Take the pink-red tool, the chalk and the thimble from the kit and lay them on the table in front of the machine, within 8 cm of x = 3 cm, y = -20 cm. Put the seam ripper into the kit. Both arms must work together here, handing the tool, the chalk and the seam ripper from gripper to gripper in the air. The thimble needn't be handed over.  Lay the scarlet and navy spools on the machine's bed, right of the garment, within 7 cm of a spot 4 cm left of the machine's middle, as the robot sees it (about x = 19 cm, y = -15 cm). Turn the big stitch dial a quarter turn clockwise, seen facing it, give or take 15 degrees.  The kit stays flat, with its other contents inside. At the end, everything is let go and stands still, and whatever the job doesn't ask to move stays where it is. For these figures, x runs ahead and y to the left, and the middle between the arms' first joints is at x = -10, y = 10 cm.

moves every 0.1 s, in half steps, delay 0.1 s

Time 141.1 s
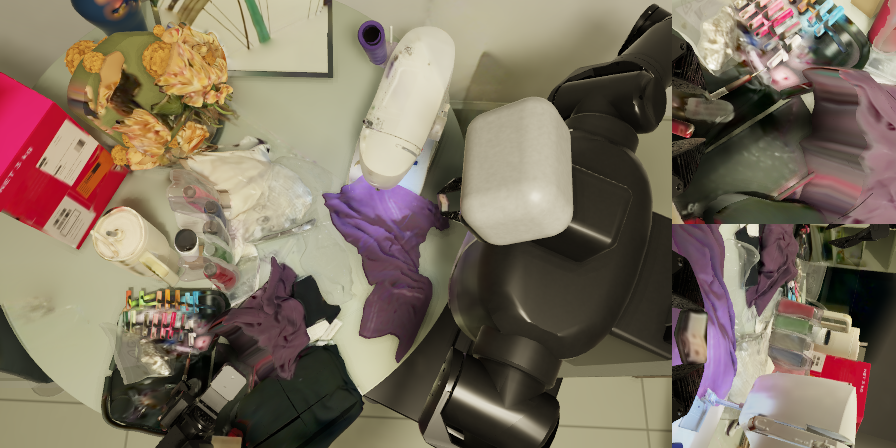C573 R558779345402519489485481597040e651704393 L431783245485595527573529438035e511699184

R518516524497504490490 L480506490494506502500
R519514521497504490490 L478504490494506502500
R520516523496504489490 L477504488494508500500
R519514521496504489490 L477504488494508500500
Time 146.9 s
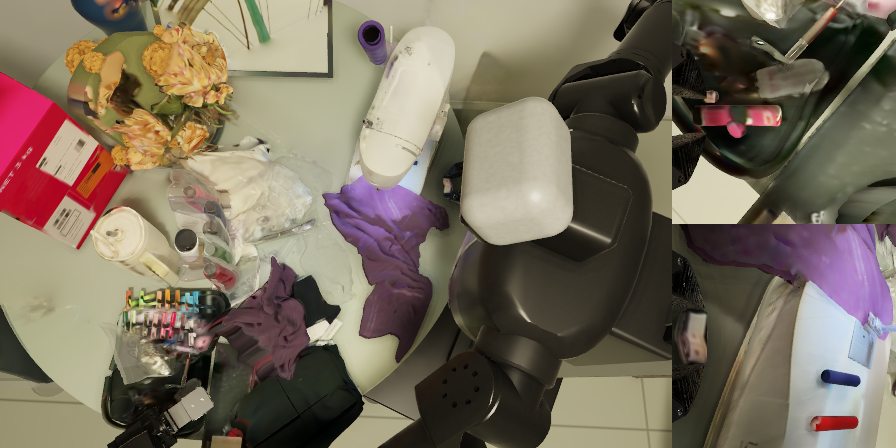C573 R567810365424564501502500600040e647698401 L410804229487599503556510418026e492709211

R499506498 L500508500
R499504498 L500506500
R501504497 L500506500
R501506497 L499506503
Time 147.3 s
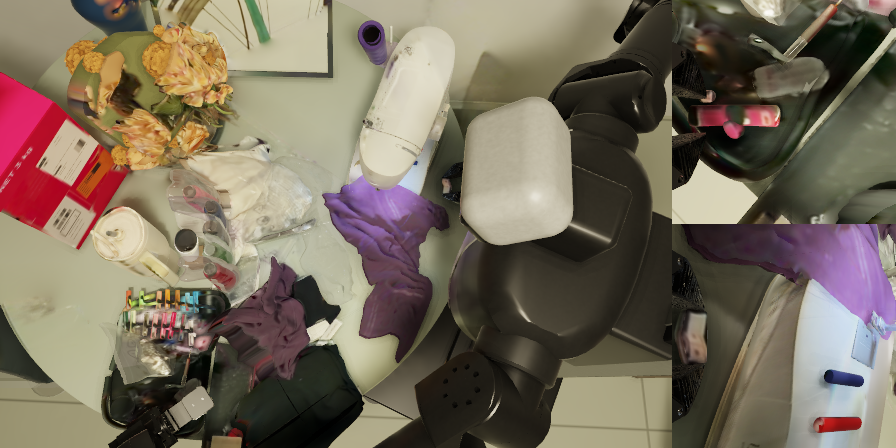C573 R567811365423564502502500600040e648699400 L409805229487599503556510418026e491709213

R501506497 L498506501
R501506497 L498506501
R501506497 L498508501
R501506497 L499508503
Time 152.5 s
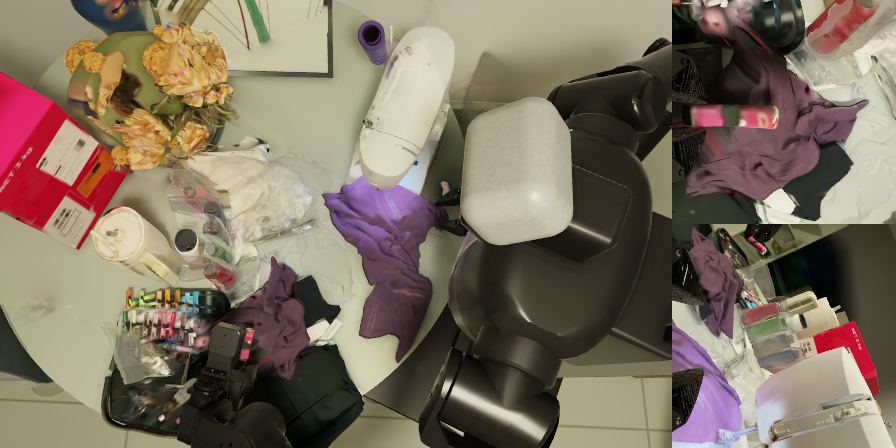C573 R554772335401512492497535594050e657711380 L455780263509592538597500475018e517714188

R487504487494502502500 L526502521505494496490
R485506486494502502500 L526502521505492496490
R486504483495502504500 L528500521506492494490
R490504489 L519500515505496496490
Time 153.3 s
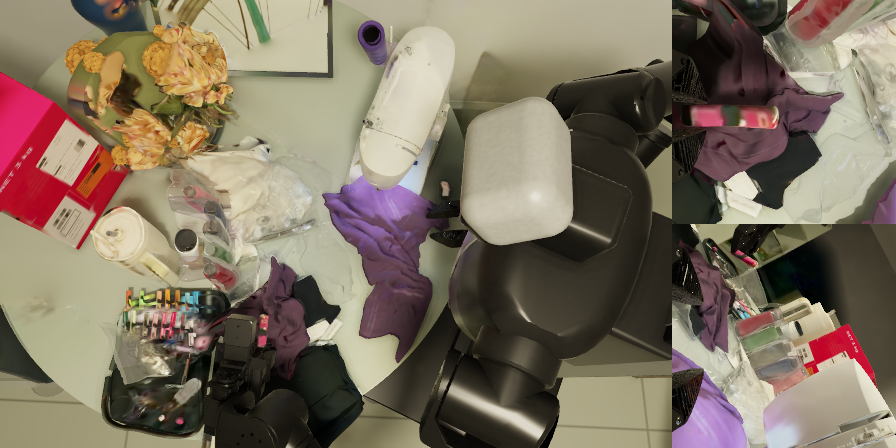C573 R549774329401509493497541591050e656718372 L464781270510589544599496485018e522719189

R482502485495502504500 L525500519504492494490
R482504485494502502500 L526500521505492496490
R481504487 L528502521507492496490
R483504487494500502500 L528502521507492496490
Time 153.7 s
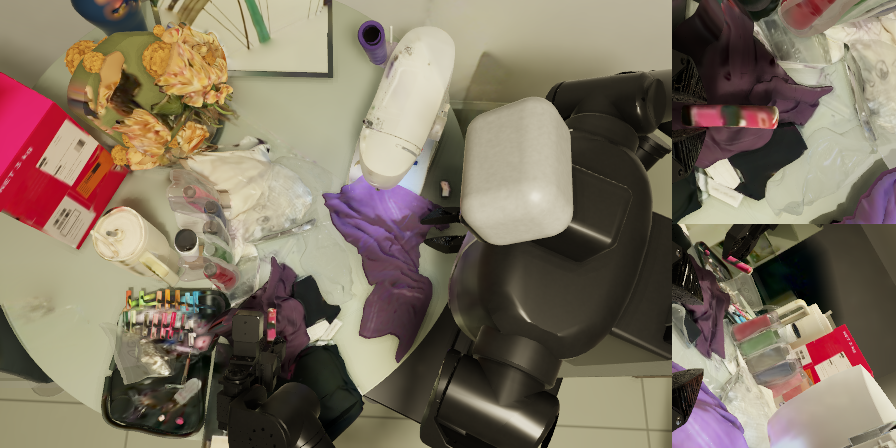C573 R546774326400507494497544590050e655721369 L469782274510588547599493491018e525722190

R486502490 L519500515503496497490
R487500492 L519500515503496497490
R482502491496502501500 L522500516505494496490
R479500488495502504500e496514476 L527502519504492494490
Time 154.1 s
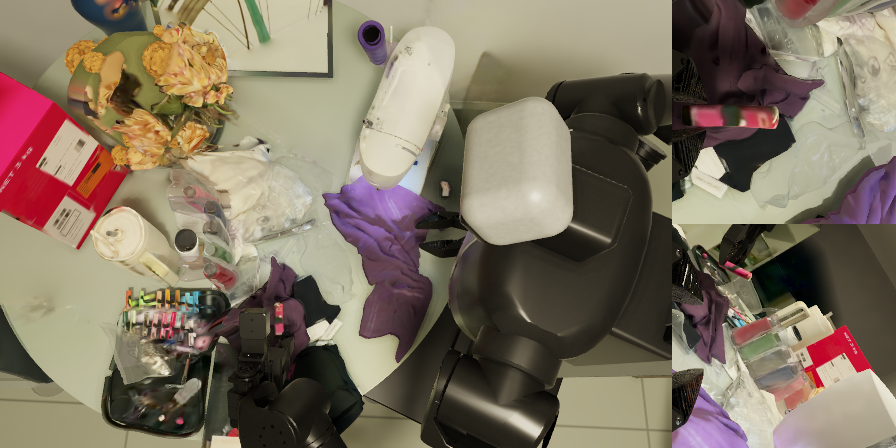C573 R543775324400506494497547588050e654723367 L473782277510586550599491495018e528724191

R479502488 L525500519504492494490
R479504494496502501500 L526500521505494496490
R479502494494502502500 L528502521505492496490
R480502490 L528502521504492494490
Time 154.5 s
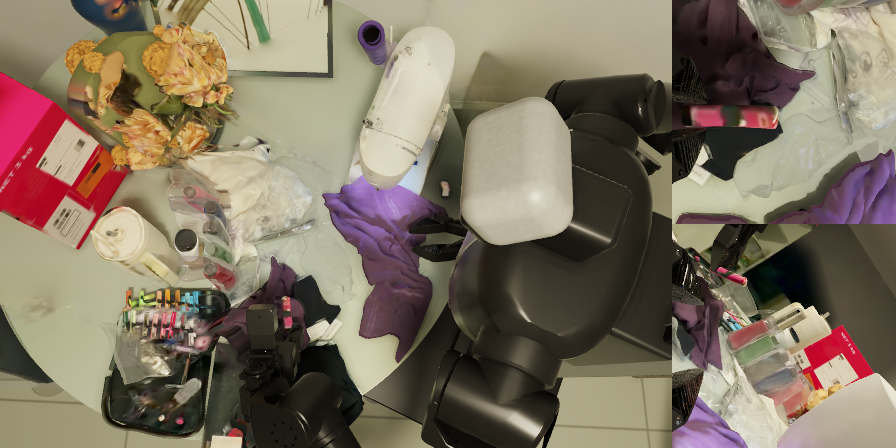C573 R539775322400504495497550587050e653726363 L477783280510584553599488501018e531727193

R479502488496500501500 L528502521504494494490
R485502492 L519500515503496497490
R483502493496500501495 L521500514503494497490
R481502493496500501495 L522502516505492496490
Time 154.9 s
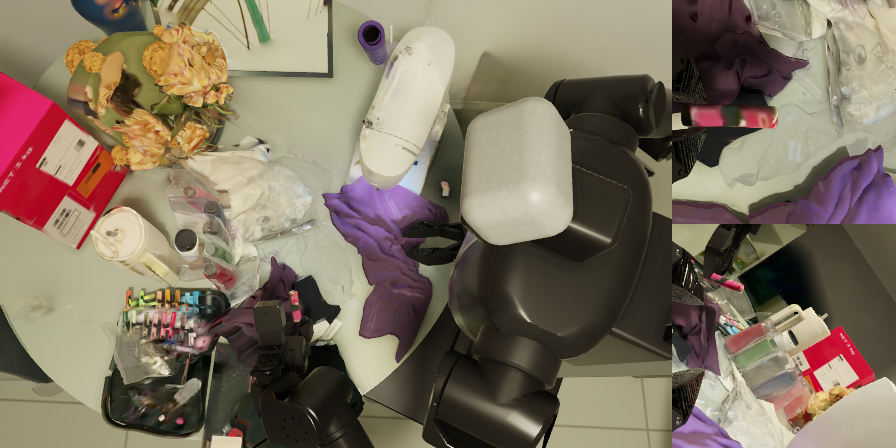C573 R536775320400503495497552585050e651728361 L481783283510583555599485505018e535730195

R479500492496502501500 L527502519505494496490
R479502492 L525502517505492496490
R477502493496500499500 L527500519504492494490
R477502495 L527502519504492494490
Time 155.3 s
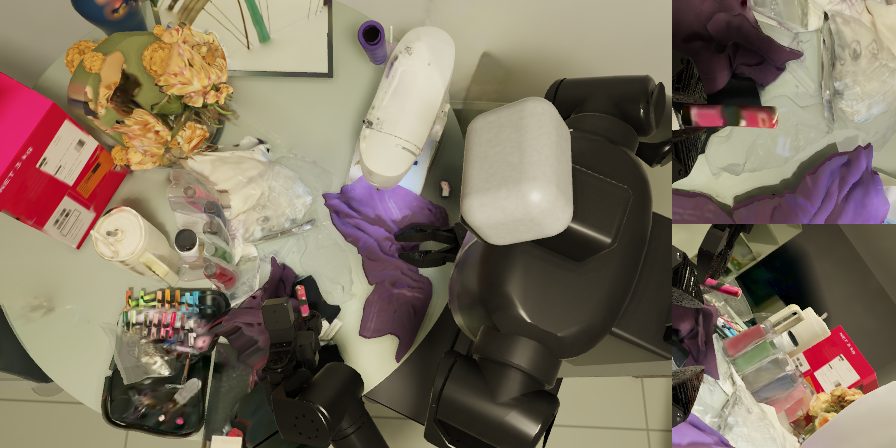C573 R532776319400503495498554584046e649730359 L486784287509581558598482510018e539733197

R477498493496500501500 L526502521505494496490
R476498491494502502500e491510480 L528502521504494494490
R484500495e494508483 L521500514503494497490
R485502499 L519500515503494497490
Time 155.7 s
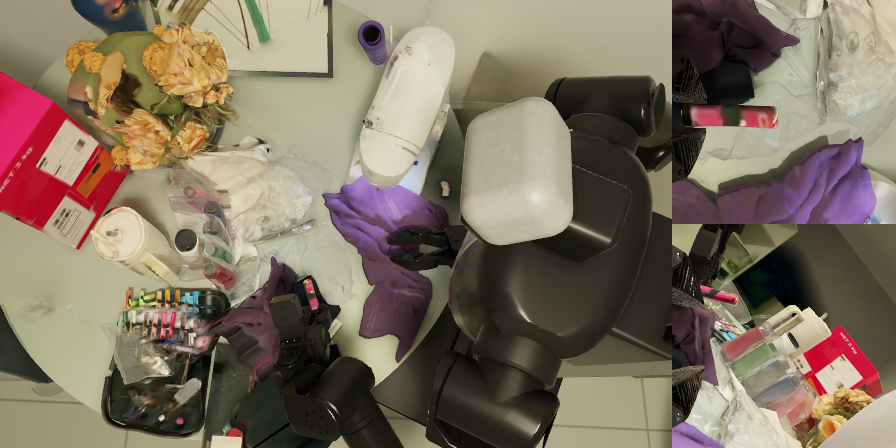C573 R528775317400502496497556583046e647732357 L490784290508579561597479514018e543735199

R480504498498500501500 L524502515504494494490
R476500497 L527502519505494496490
R477500495496500501500 L527502519505492496490
R477500495 L530500520504492494490
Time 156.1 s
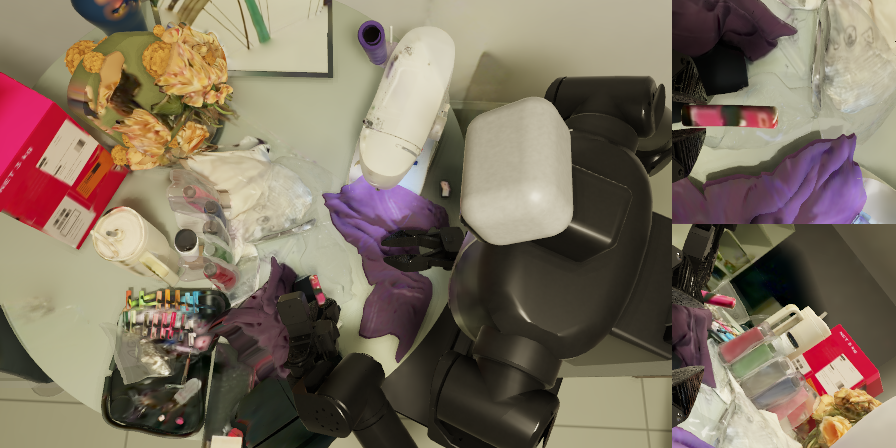C573 R525776316400501496497558582046e646734356 L495785293507577563595476519018e548737201

R477502493496502499500 L527500519504492494490
R477502495 L527500519506492494490
R479500492496500501500 L527502519504492494490
R482500497 L519502513503494497490
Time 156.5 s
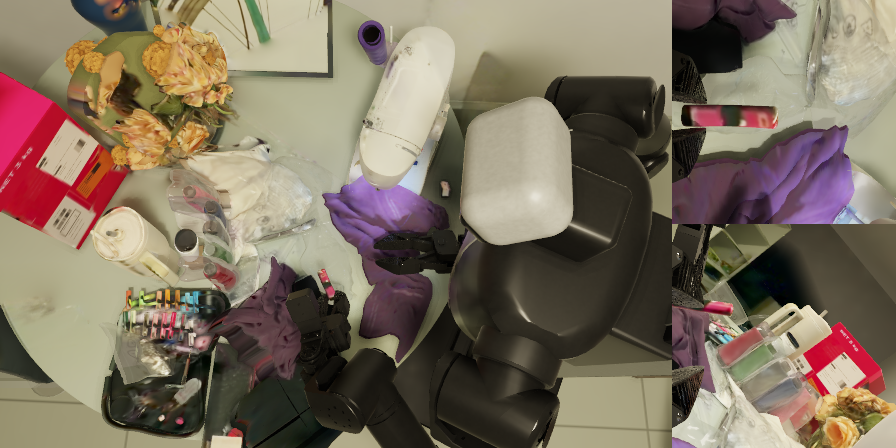C573 R521776315400501497498559580046e644735354 L499785297506575566593472523018e553739204

R484500497498500501493 L519500513503496497490
R484502497497500499493 L519500513503496497490
R484500495496500501495 L519500513503496497490e531508519
R484498497e493506485 L518500511503494497490e533506519
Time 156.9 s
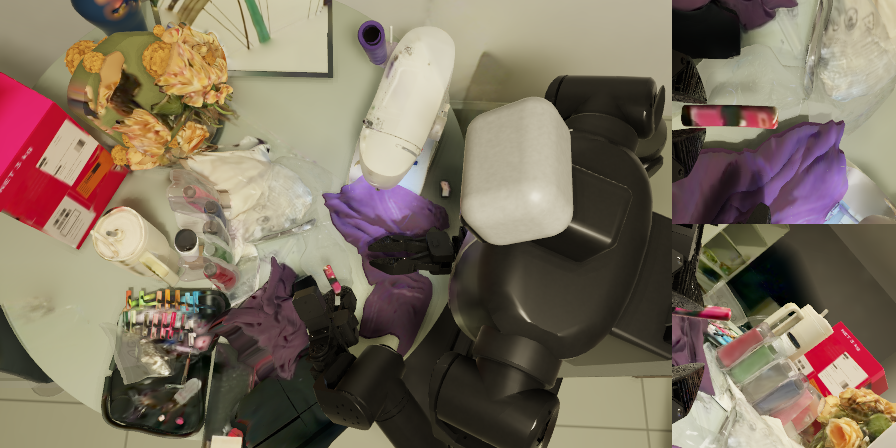C573 R518776314400501497498561579040e642737353 L502786299505574567592470526018e558740207

R486500496 L521498514505496496490
R487502500497502499500 L516500512503496497490
R489502499 L514500510
R489500499 L513498508503498497490
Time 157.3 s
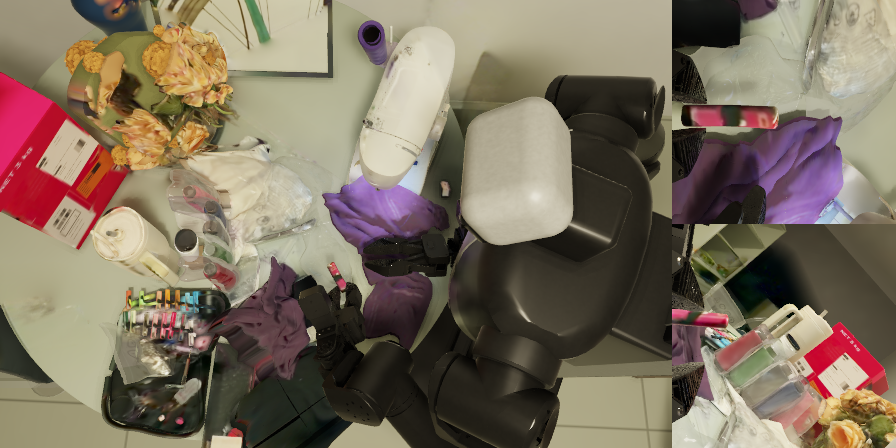C573 R516776313400501497498562578040e641738351 L505786301504572569590468528018e563741209

R489500499 L511498507
R489500499 L509500508502496499490
R492500501498502501500 L509500508
R492500501 L513498506503498497490
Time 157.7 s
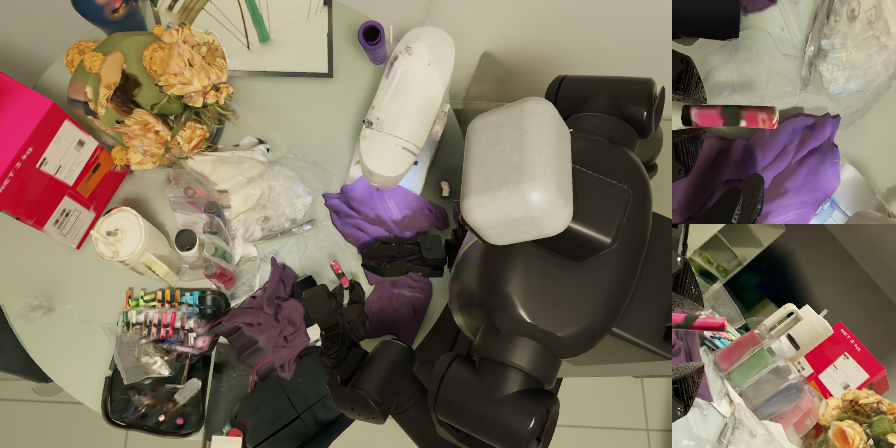C573 R514776313400500497498563578040e640738350 L507786303503572570590467530018e565741211

R494500500 L508498504
R493500498 L508500504
R493500498 L506500504502498499490
R491500499 L508500506
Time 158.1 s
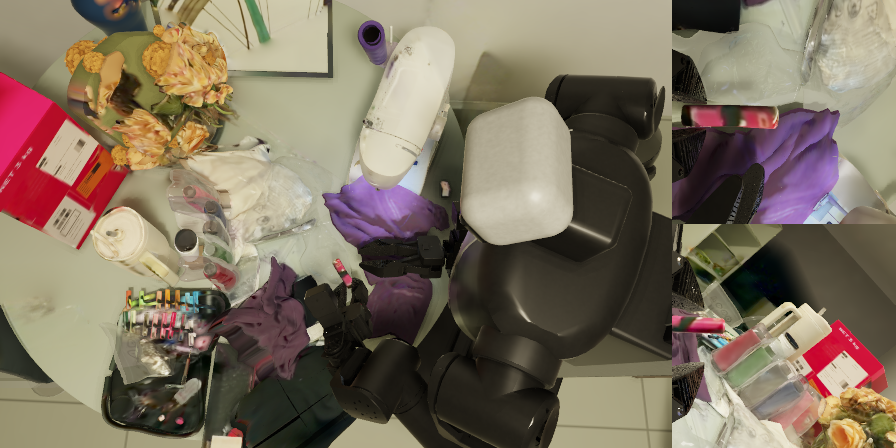C573 R513776313400500498498563578040e639739349 L508786303503571571589466530018e567741211

R493500498498500501500 L508498504501498497490
R494500500 L508498504
R493500498 L508498506502498499490
R491498499 L508498506
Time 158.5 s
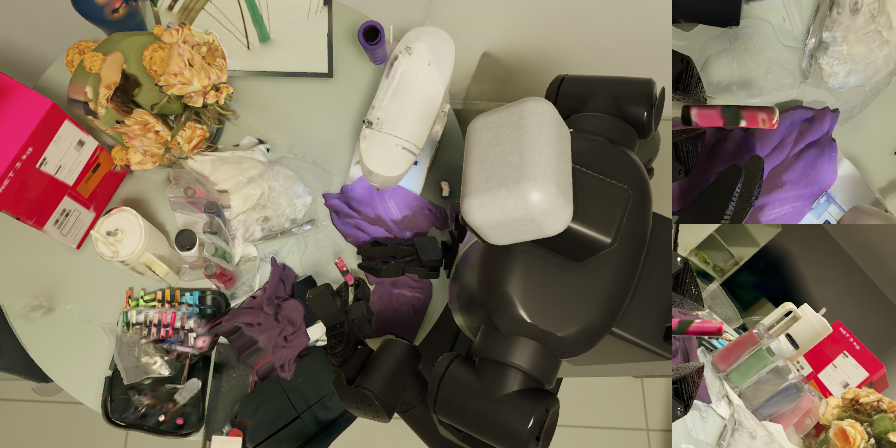C573 R512776313400500498498563577040e638739349 L509786304503570571588465531018e568741212

R493500498e492504509 L508498506501498497490
R494500500e492504509 L506498504
hold
hold
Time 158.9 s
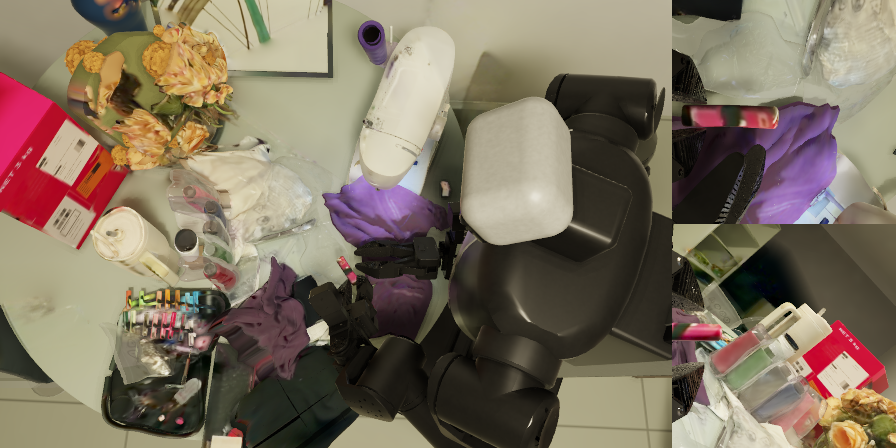C573 R511776313400500498498563577040e637740350 L510786305503570571588464532018e570741213

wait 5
R494500500497500499500
R487498500
R483496499
R483496499
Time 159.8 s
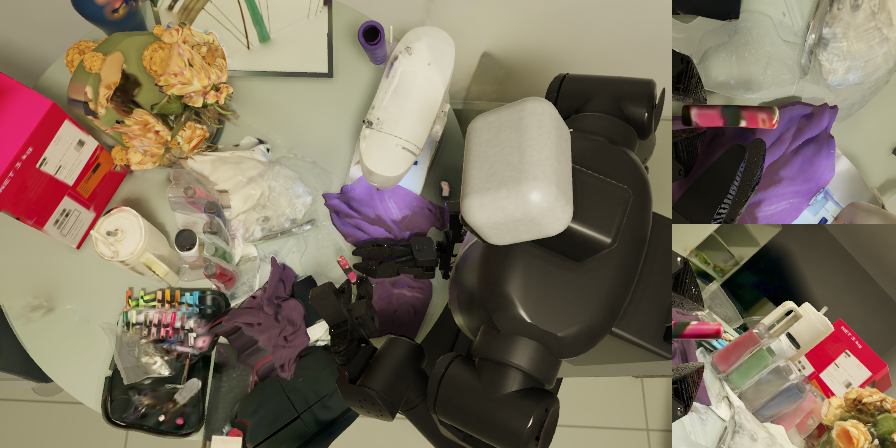C573 R509777313400501498499564577040e637740350 L510786305503570571588464532018e570741213

R485498500
R488498502
R488498502
R488498502
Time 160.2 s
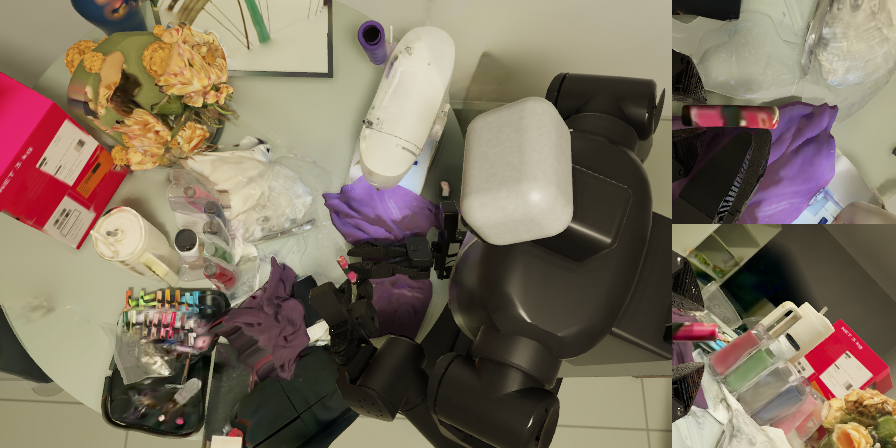C573 R507776312400501497498564577040e635741350 L510786305503570571588464532018e570741213

R488498502
R489498504
R490500503e489504510
R490500503e489504510
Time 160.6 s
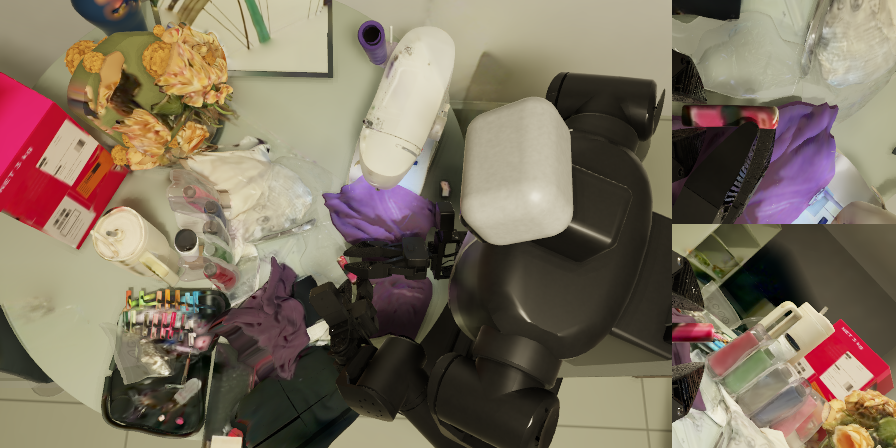C573 R505776313400501498499564576040e634742350 L510786305503570571588464532018e570741213

R494498500
R494498500
R494500500
R492498501
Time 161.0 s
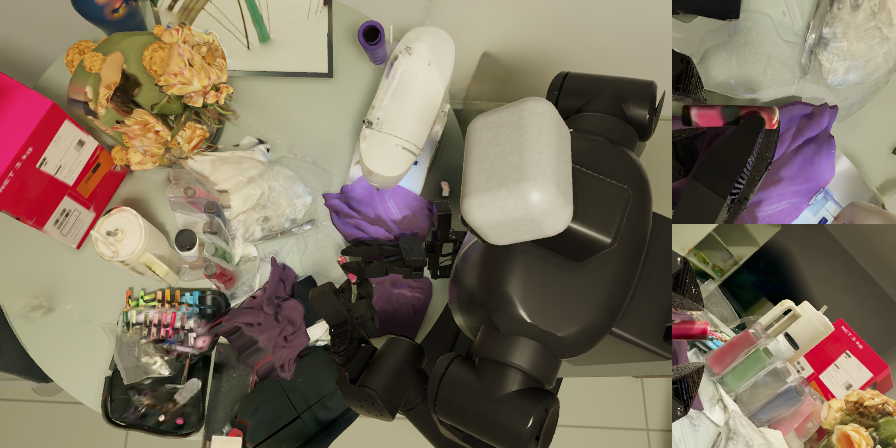C573 R504776313400500498499564577040e632742351 L510786305503570571588464532018e570741213

R491498499
R491498499
R492498501497500499500
R494500502
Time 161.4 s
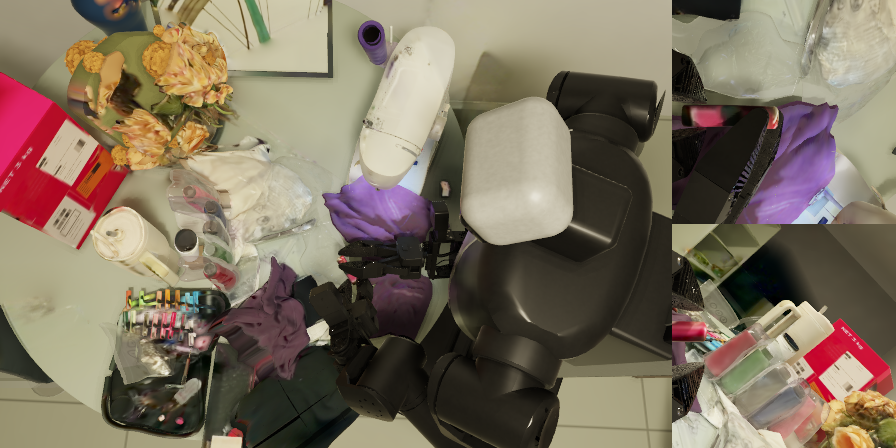C573 R502776312400501498499565576040e632743351 L510786305503570571588464532018e570741213

R496496501500500500469
R500498500500500500469
R500498500501500502477
R500498500501500502486
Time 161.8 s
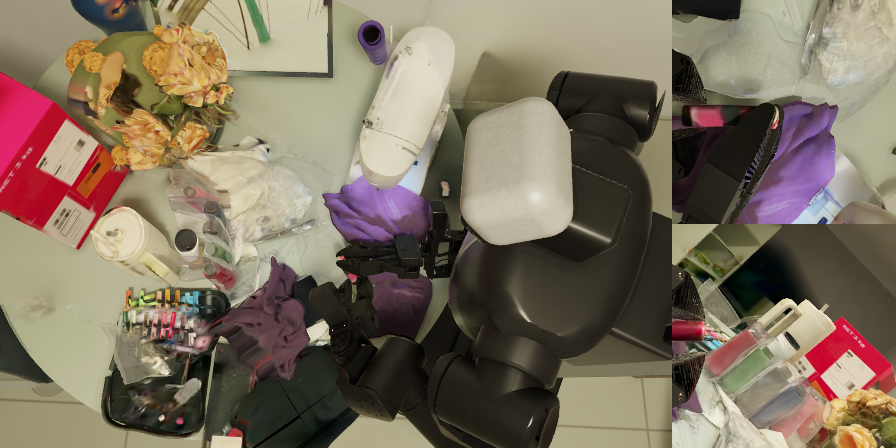C573 R502776313400501497499565576024e631743351 L510786305503570571588464532018e570741213

R500500500500500500486
R500500500500500500486
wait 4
L500502500500498500517
L499502498500498500517
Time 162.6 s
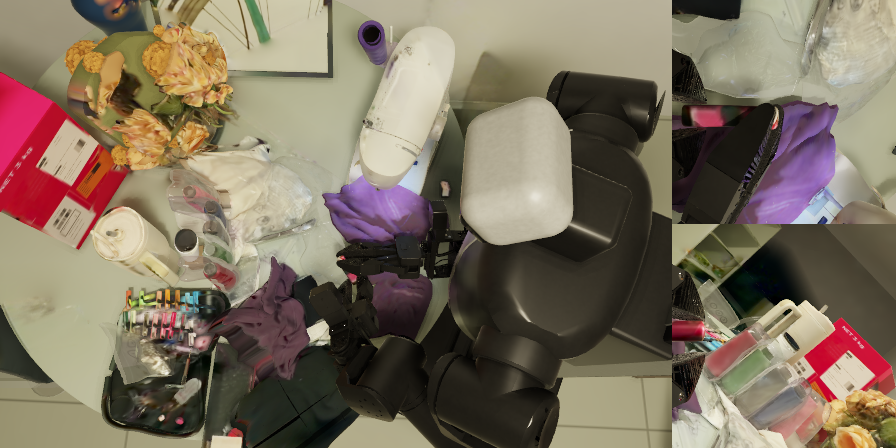C573 R502776313400501497499565576024e631743351 L510786305503570571588464532019e570741213

L500500500501500502514
L498500501501500502506
hold
hold
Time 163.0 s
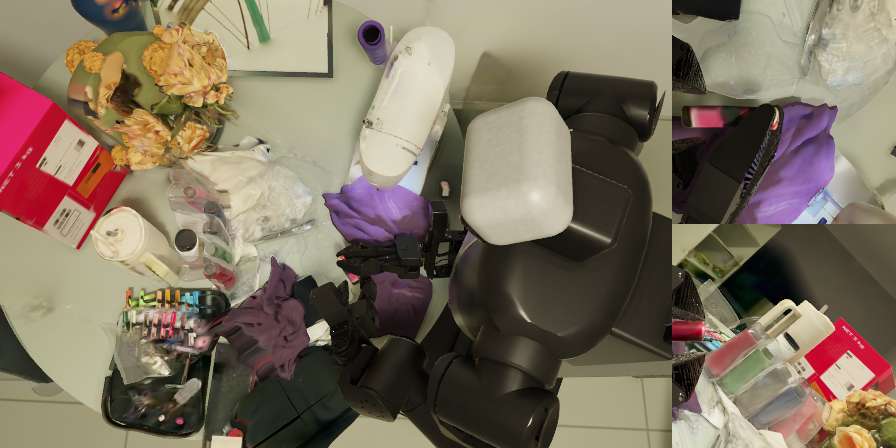C573 R502776313400501497499565576024e631743351 L510786305502570572588464532034e571741213

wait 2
L501492489
L502486480
L503482476
L503480476
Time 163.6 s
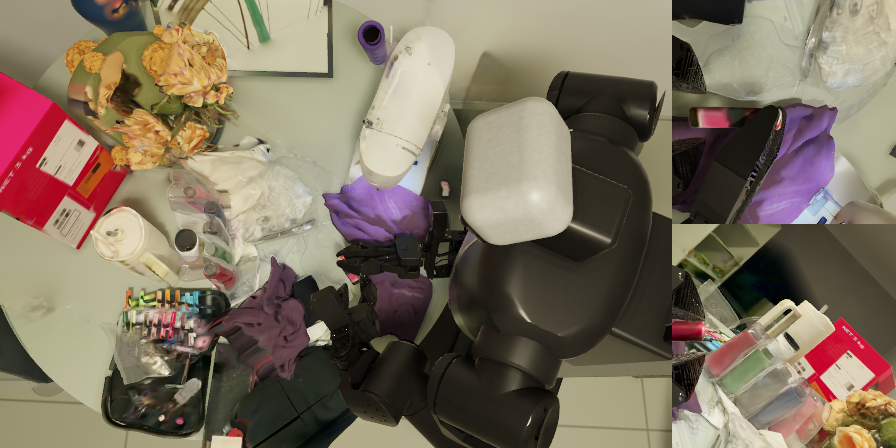C573 R502776313400501497499565576024e631743351 L510785302502570572588464532034e571740212

L503482476
R509500503 L491490480
R521498506502500499490 L482498483496500499500
R529502505 L474500483
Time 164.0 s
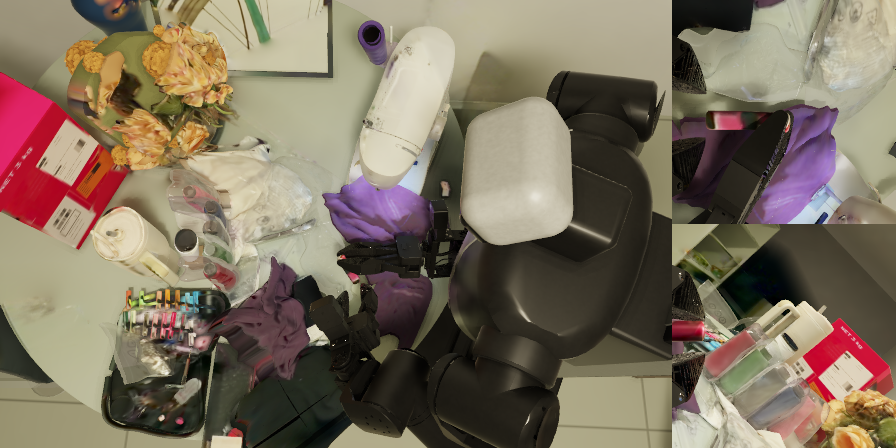C573 R503776313400500497498565576024e632742351 L510782298502570571587464533034e571739209

R529502505504500499490 L472498486497498503500
R528502503 L472500484
R527502506504500499490 L474500483496498501500
R527502506504500499490 L471500482
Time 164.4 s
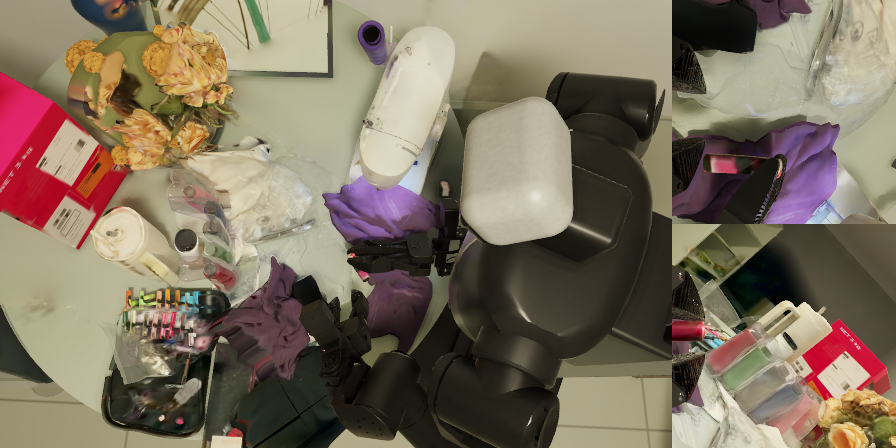C573 R509776314400501497498563578024e636740353 L504782294501572569587466535034e567740208

R528502508504500499490 L472500484496498501500
R521502506 L479500488
R521502506504498499490 L482500489
R525500507 L477500486497498503500
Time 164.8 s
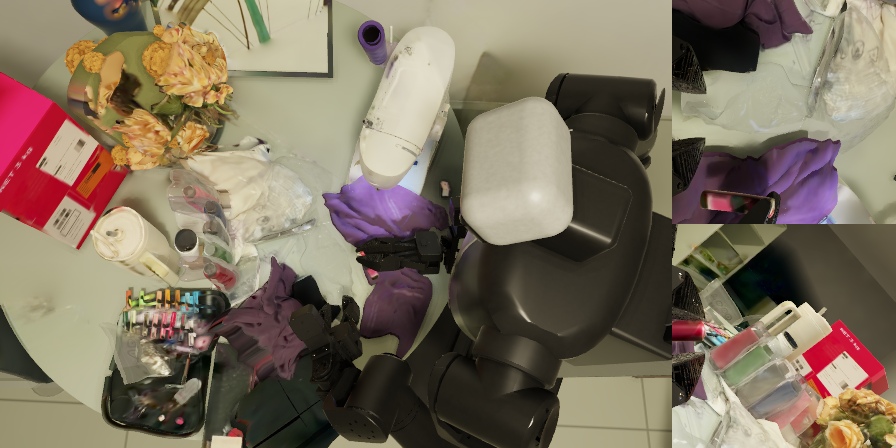C573 R513775315400501497498561579024e639738355 L500782291500574568587467537034e563740207

R528502508504500499490 L472500484
R527502506 L472500484496498501500
R527502506504500499490 L474500483
R529502505 L474498485496498501500
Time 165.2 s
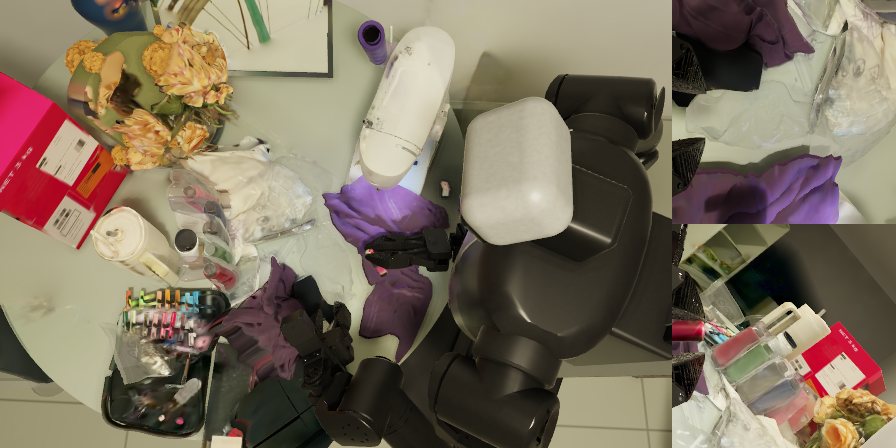C573 R518775316400501496498559581024e642736357 L495783288498575566587468539034e560740206

R527502506504500499490 L472500484
R527502506 L472500484497498503500
R521502506504500499490 L479500488
R521502506 L480498490498500501493
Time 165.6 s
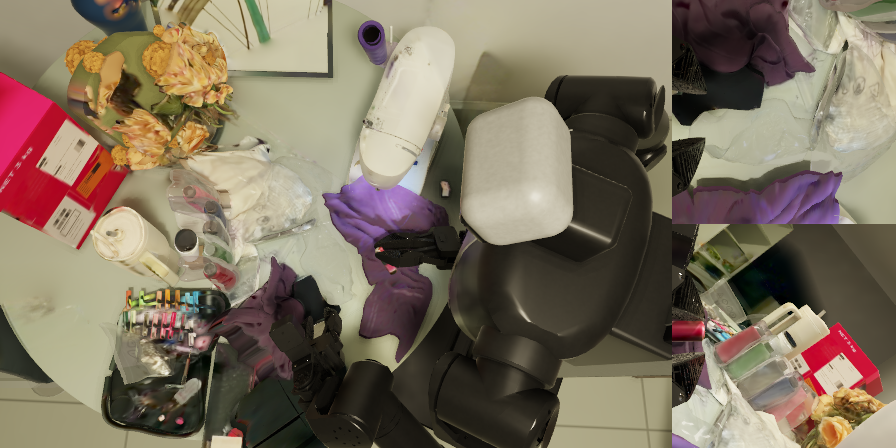C573 R523775317400501496498557582024e644734358 L491783285496577564586470541034e557740206

R523502507504498499490 L477498486496500501493
R528502508 L472498484496498501495e484502503
R528502510504500499490 L474500483496498501500e487504504
R528502508506500498490 L475502487
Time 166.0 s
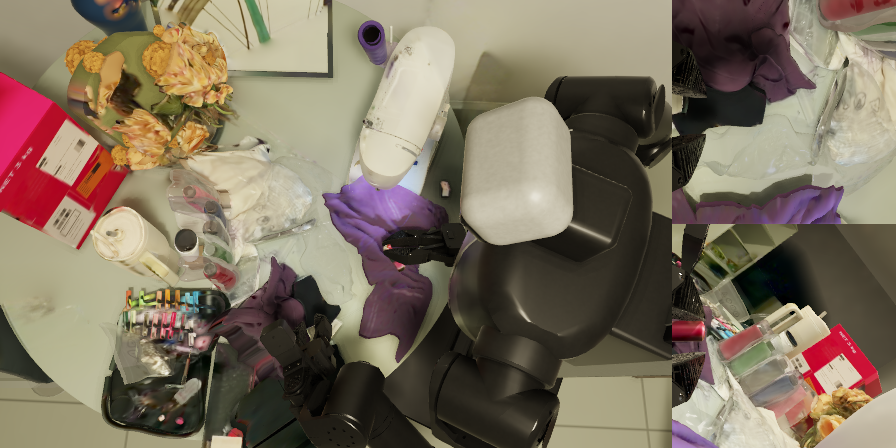C573 R528775319400502496497555583024e647732360 L486783282495578562586472542028e554740205

R528504508 L476500485498498501500
R528502508504500499490 L472498484497498503500
R528502508504498499490 L474498483496498501500
R521504506 L482500489
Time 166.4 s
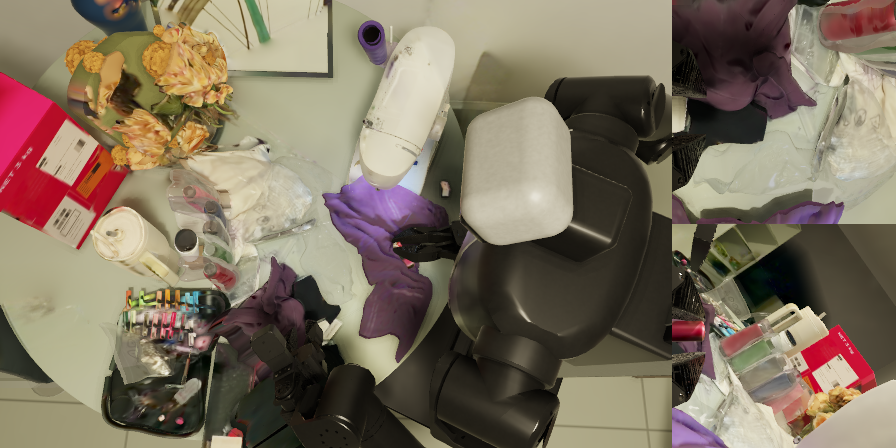C573 R532775320400502495497553585024e649730361 L482783279494579560586473544028e551740205

R520504508503500497490 L480500490498498501500
R522502510506500498490 L477498486498498501500
R525502513506500498490 L472498484497498503500
R526504515505498496490 L474500483
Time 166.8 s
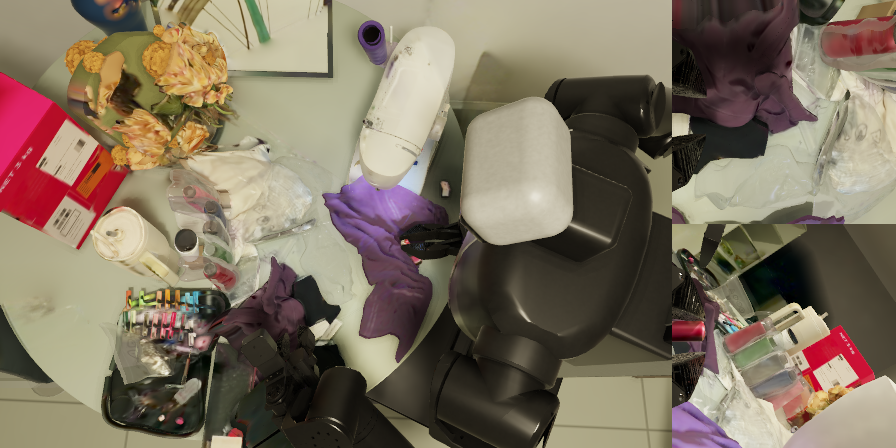C573 R536775322400503495497550586024e651728363 L478783276493581559585475546028e548739204

R525504513505498496490 L474500483496500501500
R525502513506500498490e516482503 L474498483496498501500
R525502513506500498490e517482501 L472498486e483502506
R525504513 L474500485496498501500
